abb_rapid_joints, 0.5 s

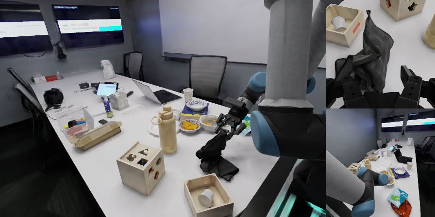R joints -237 -68 134 -116 -58 -148, 366 -72 130, 15 74 -65, 98 -19 1, 58. Camera 28 535 589, 71 -56 -42, -65 -76 -9
MoveAbsJ [-236.6,-68.2,134.0,-116.4,-57.8,-148.0], vmax, fine, tool0;
g_MoveTo 57.7;

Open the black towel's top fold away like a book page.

MoveAbsJ [-229.6,-67.9,132.9,-127.8,-58.4,-121.8], vmax, fine, tool0;
g_MoveTo 57.4;
